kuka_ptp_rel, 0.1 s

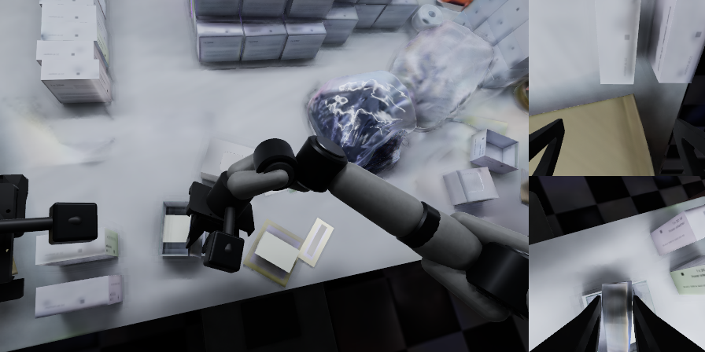R joints -27 -2 -48 -77 -25 -24 -86, 339 214 108, -47 49 -73, 40 86 32, 25. L joints -21 102 -25 -121 -3 13 -68, 371 439 174, 0 14 -99, -100 1 0, 89. Camera 295 210 608, 27 -24 -93, -18 -96 19

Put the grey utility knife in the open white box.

R: PTP_REL {A1 -0.18, A2 -0.03, A3 -0.05, A4 0.54, A5 0.57, A6 -0.14, A7 0.22}
R: GRIP(0.0)
L: GRIP(89.6)
